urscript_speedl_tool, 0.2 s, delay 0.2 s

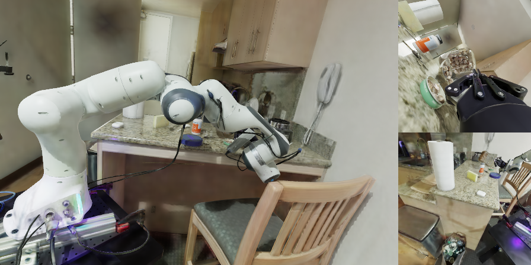R 238 217 1023, -33 -42 85, 56 -81 -18, 5. Camera 336, 4 28 96, 99 -15 0

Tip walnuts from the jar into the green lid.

speedl(in_tool([0.026, 0.032, 0.079, 0.60, -0.23, -0.34]), a=5)
rq_move(254)
